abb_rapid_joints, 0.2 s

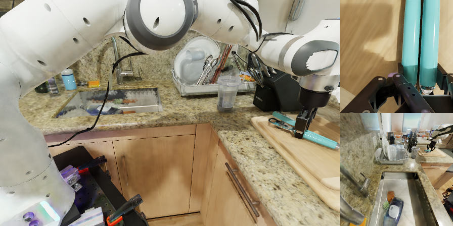R joints -22 59 -13 -55 13 119 -122, 713 -392 47, 10 -5 -99, -99 4 -10, 48. Camera 43 -437 385, 61 64 -47, 73 -69 0
MoveAbsJ [-21.9,59.0,-12.9,-54.9,13.0,119.1,-122.4], vmax, fine, tool0;
g_MoveTo 47.6;

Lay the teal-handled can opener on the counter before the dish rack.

MoveAbsJ [-22.0,57.4,-13.1,-53.4,12.7,116.4,-122.1], vmax, fine, tool0;
g_MoveTo 7.8;
